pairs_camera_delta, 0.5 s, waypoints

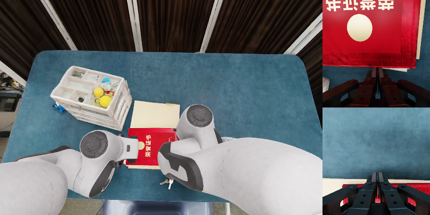R 88 137 826, -4 36 93, -2 93 -36, 1. L -156 179 812, 4 26 96, -2 96 -26, 1. Camera 859, 0 -35 -94

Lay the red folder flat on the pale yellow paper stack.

R: position x=-14 y=+3 z=+7 rotation rx=+0.3 ry=-0.5 rz=-0.2 grip=-1 | L: position x=+13 y=-2 z=+8 rotation rx=+1.1 ry=+0.6 rz=+0.0 grip=-1
